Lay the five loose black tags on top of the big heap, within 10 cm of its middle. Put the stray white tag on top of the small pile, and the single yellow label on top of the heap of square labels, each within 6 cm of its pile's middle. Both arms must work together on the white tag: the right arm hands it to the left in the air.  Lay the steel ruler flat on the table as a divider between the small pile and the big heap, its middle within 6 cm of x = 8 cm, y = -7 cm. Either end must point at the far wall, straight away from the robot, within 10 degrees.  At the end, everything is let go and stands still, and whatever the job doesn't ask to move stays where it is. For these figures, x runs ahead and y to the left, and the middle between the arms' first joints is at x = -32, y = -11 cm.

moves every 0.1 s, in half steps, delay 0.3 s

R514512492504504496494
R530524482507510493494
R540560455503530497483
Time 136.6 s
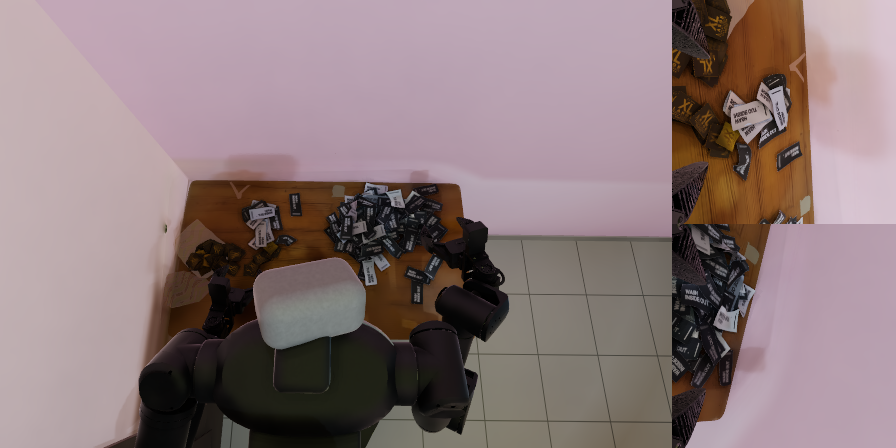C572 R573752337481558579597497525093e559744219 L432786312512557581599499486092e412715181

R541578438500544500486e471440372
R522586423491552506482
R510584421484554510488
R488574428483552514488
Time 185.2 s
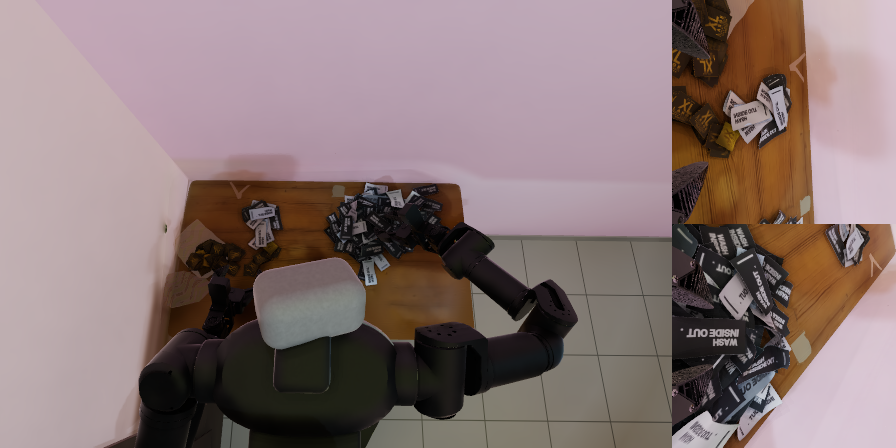C572 R537799350444569545563500578054e610706258 L432786312512557581599499486092e412715181

R494476494
R493452490500498500500
R471460456501490499500
R450484420501486499500
R435508390499482499500
R434514386499482499500
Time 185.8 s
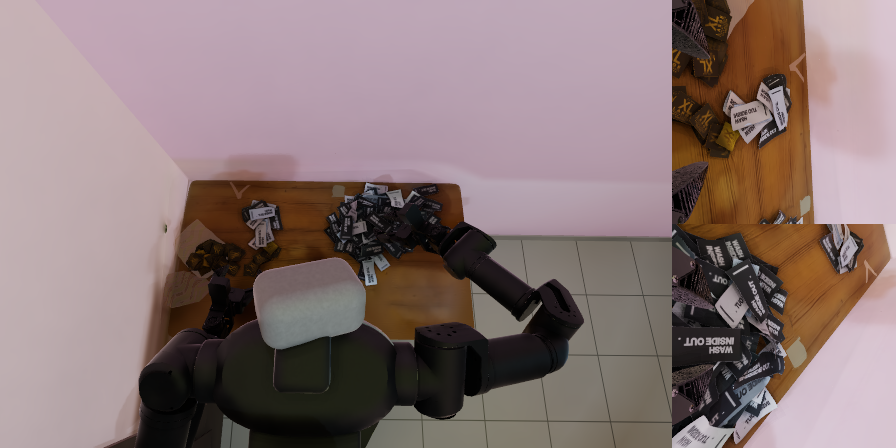C572 R536795348443569544562501578054e611704257 L432786312512557581599499486092e412715181

R432514390499482499500
R432516387499482499500
R434516389499484499495e498518475
R434516386497484500495e493524473
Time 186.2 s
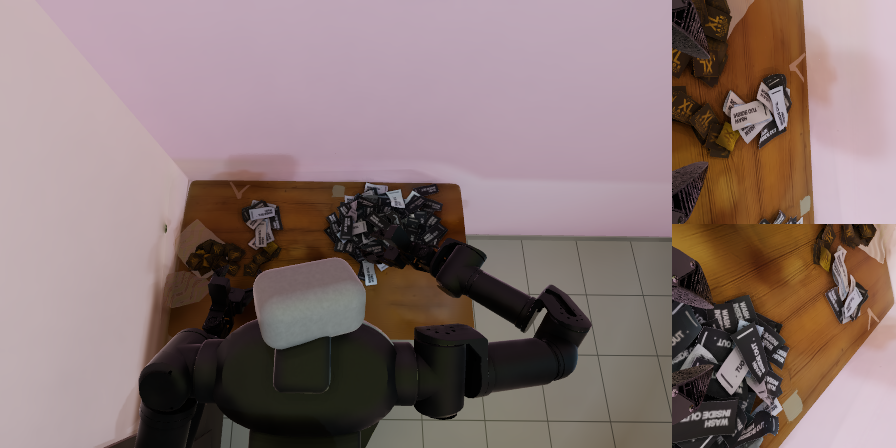C572 R525794331440570539554499584054e614701253 L432786312512557581599499486092e412715181

R429512390497482500495
R432514390497482500500
R429512390499482501500
R431514386497484500500
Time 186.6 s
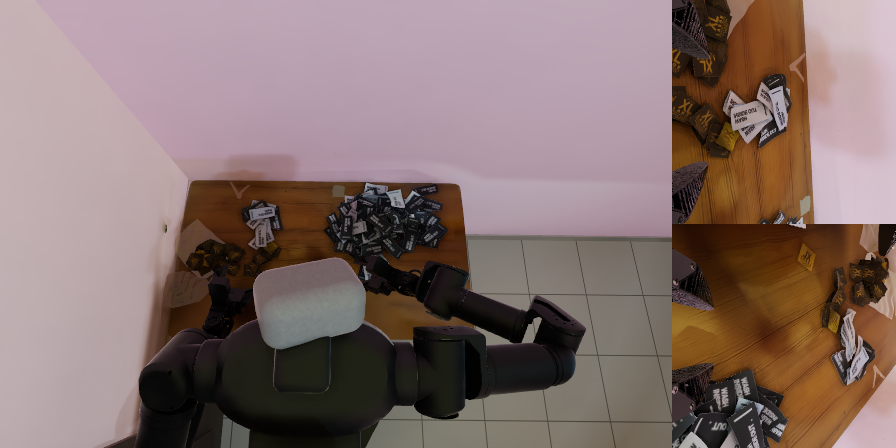C572 R510798307436571530542499591051e613704248 L432786312512557581599499486092e412715181

R434512394497484500500
R436510400499484501500
R453508426500488500500e481534477
R466504442497492500500e482526479
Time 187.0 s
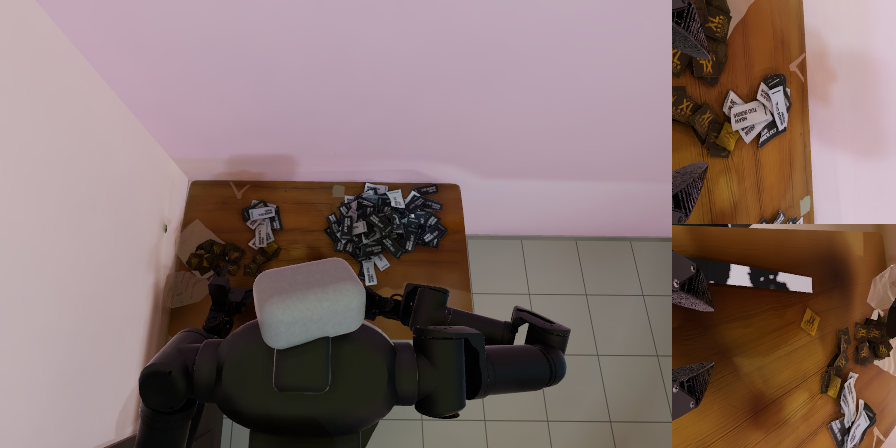C572 R498800288434572523532499595049e610709246 L432786312512557581599499486092e412715181

R482500473
R492498491
hold
hold
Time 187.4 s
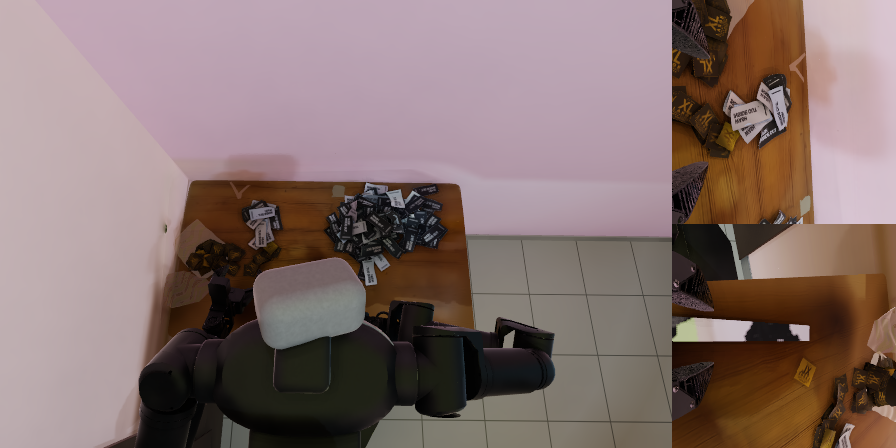C572 R488802272432572516523500597049e606716242 L432786312512557581599499486092e412715181

R496518499501502499500
R492536497
R490544493500502500500
R492542497
R493534498
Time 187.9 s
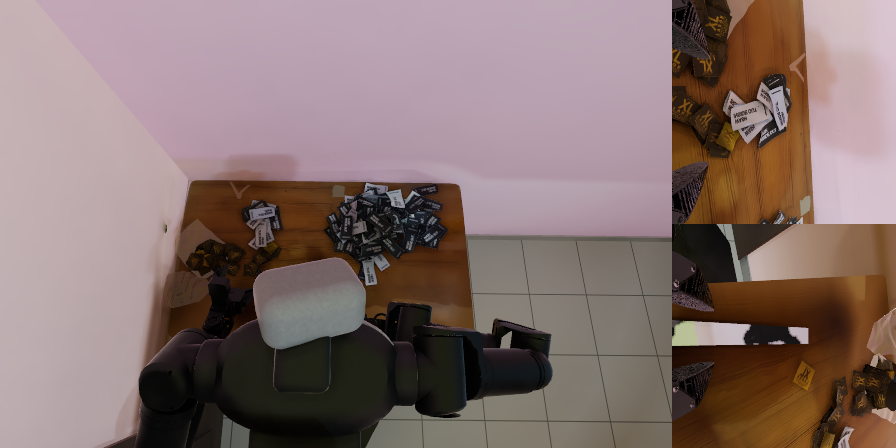C572 R487804271433572516523500597049e605718242 L432786312512557581599499486092e412715181

R496524501
R497512500500502500467
R500506500500502500467
R500502500500500500474
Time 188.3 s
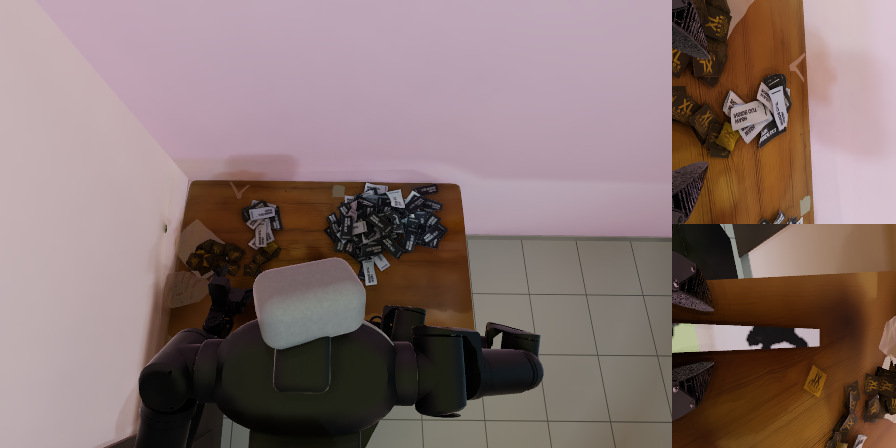C572 R485811271433572517524500597049e602722241 L432786312512557581599499486092e412715181

R504504501500500500490
R504504501500500500490
R506504500500500497490
R506504500
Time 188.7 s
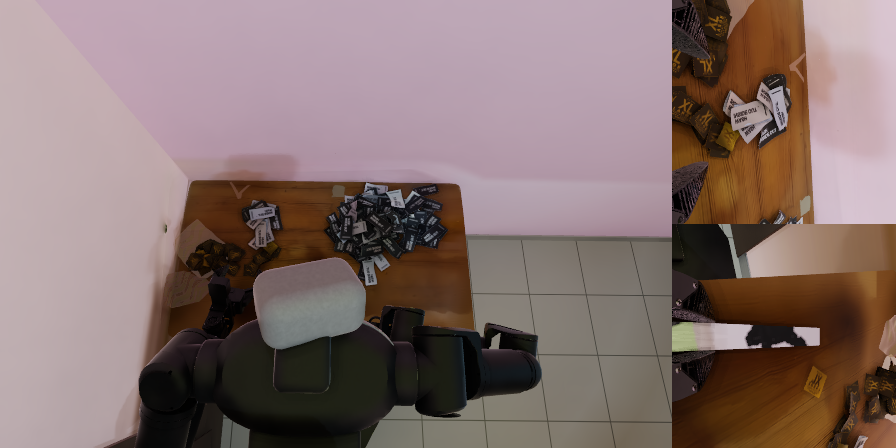C572 R484812271432571517525500597026e601723241 L432786312512557581599499486092e412715181

R503504500
R503504500
R503504500
R503502500
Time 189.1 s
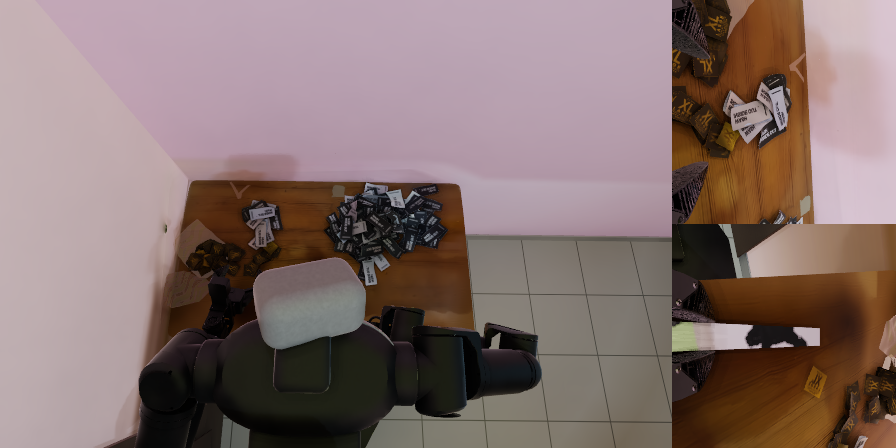C572 R485812271432571517525500597026e601723241 L432786312512557581599499486092e412715181

R503502500
R503502500
R503502500
R503502500
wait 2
R503480500
R503458500
R495436535501516504490
R488424568503530506490
R489442600503544506490
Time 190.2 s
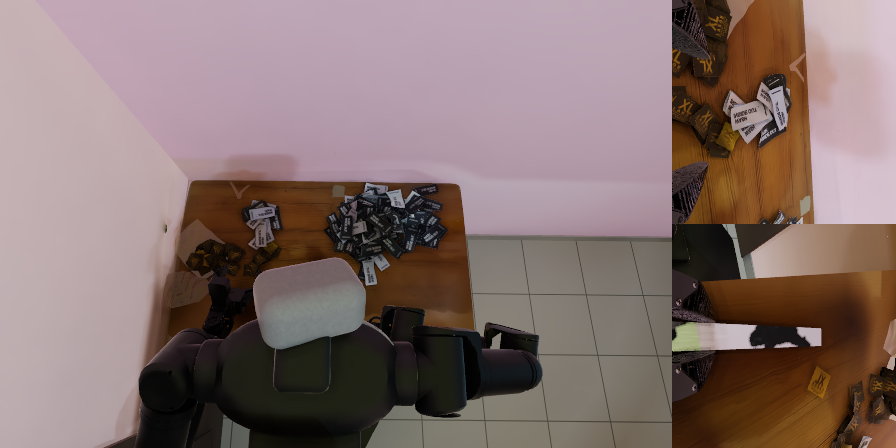C572 R486812270434573517525500597027e602722241 L432786312512557581599499486092e412715181

R481458621503554506490
R478474630503558506490e431568469
R475478630503558506490e409578463
R474486625500560506490
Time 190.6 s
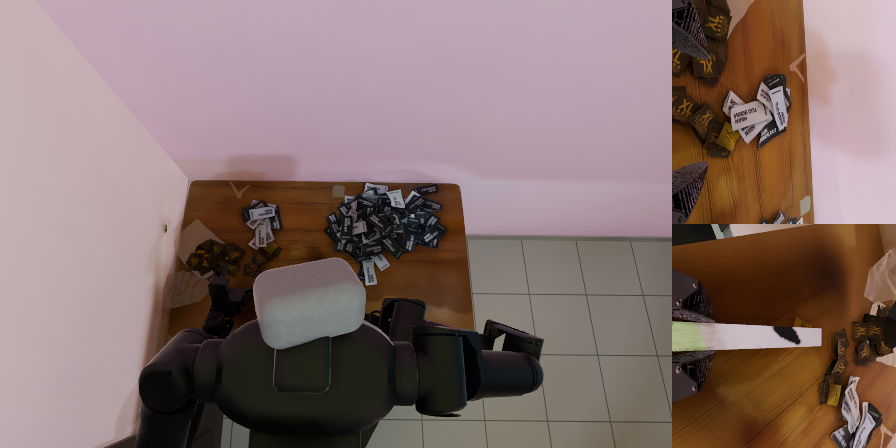C572 R487802282439573530543499590027e602722241 L432786312512557581599499486092e412715181

R470486627501562507490
R466492625503562506490
R463496622501560504490
R460500620500558506490
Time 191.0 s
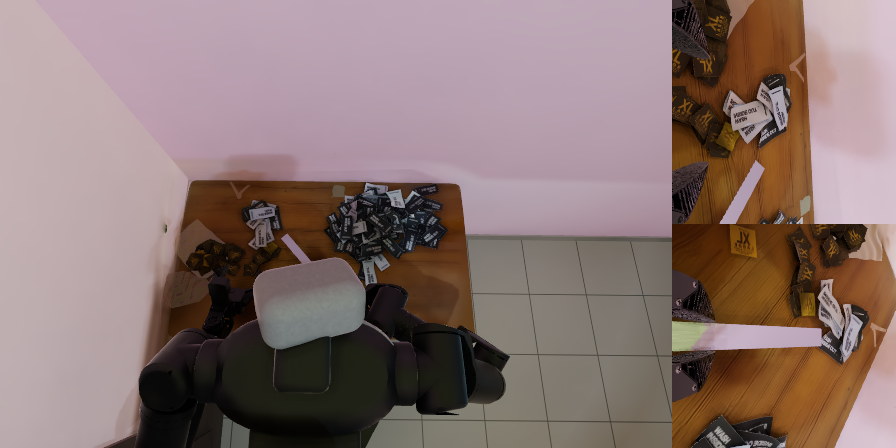C572 R484800310459573555579498561027e581738235 L432786312512557581599499486092e412715181

R460502622501560504490
R468518590501544504490
R474532559501528504490
R494536531501516501490
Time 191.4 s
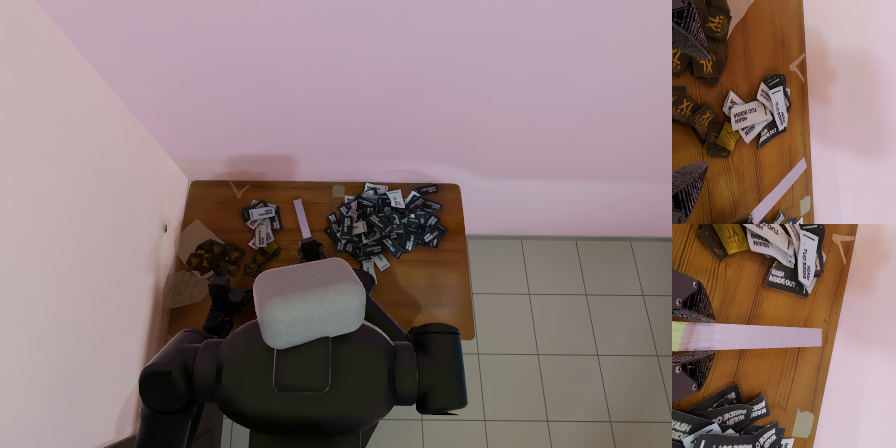C572 R479801331482572567596498528027e555747236 L432786312512557581599499486092e412715181

R493526515e508498531
R493520507e519500529
R500520508
R497508506501500501519
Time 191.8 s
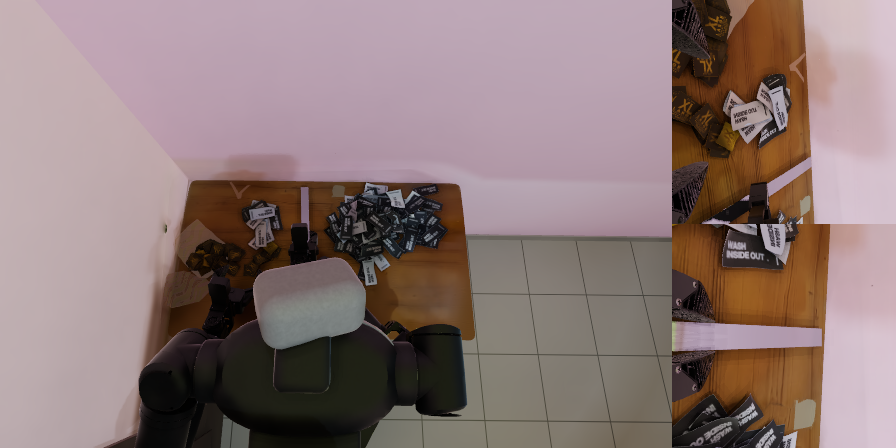C572 R475808344498572569600499504027e539748243 L432786312512557581599499486092e412715181

R497498506501500501519
R497496503500500503516e518498521
R497494503501500504506e518498519
R498494507
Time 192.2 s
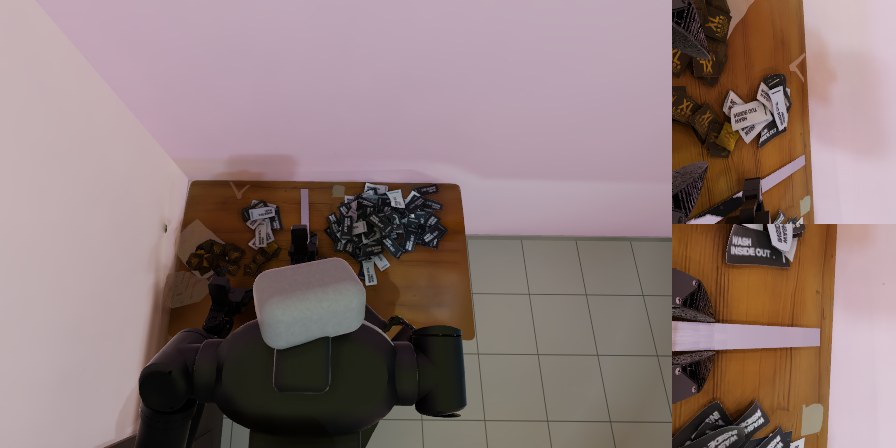C572 R474812345498572569600499504029e541748246 L432786312512557581599499486092e412715181

R496494504
R496494501
R500496503
R500496503
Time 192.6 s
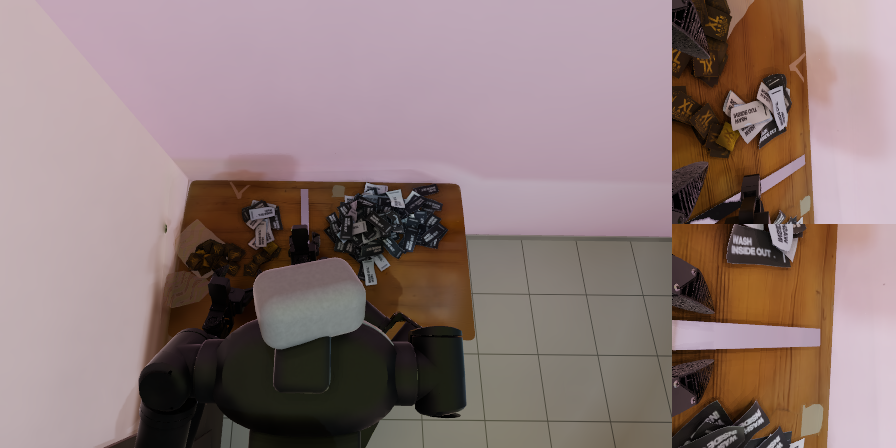C572 R475812345497572570600499505044e543748248 L432786312512557581599499486092e412715181

hold
hold
hold
hold
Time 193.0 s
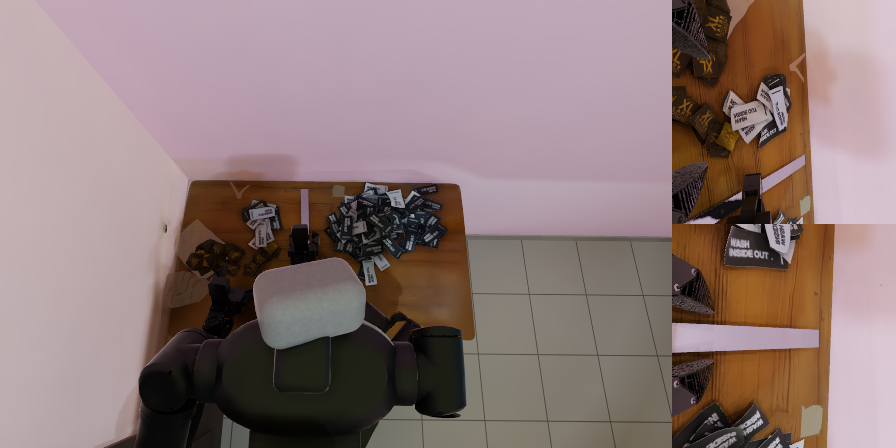C572 R474812345497572570600500504044e543748249 L432786312512557581599499486092e412715181

R501472499
R504444499
R533432476499500501500
R566440450494498503500e582498476
R594468428491498503500e611490456
R606486422491496503500
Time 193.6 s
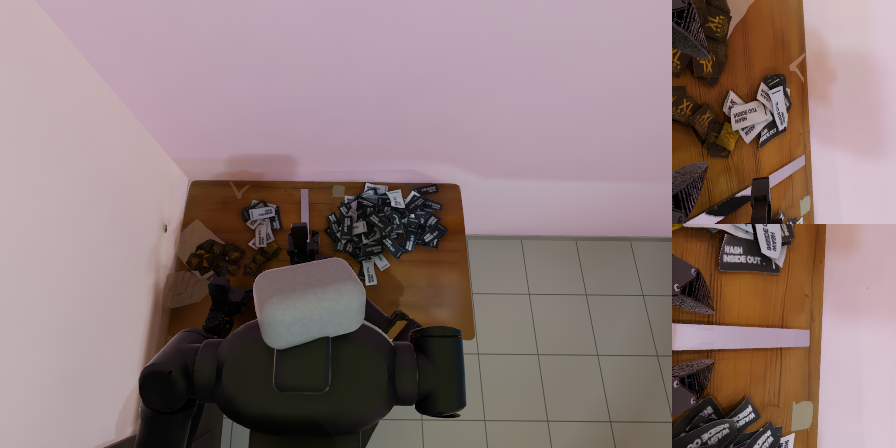C572 R474806344497572570600500505044e544748249 L432786312512557581599499486092e412715181

R610498413490496501506
R610498413490496501506
R607498412490496504507
R610498413490498504500e604426418
